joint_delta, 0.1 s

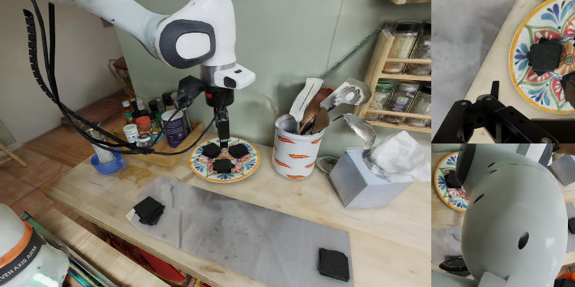R joints -18 5 -13 -123 1 128 23, 471 -281 175, -2 -1 -100, 83 56 -2, 77. Camera 34 -536 524, 68 44 -58, 49 -87 -7

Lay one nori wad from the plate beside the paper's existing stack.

R479583498507543578468499
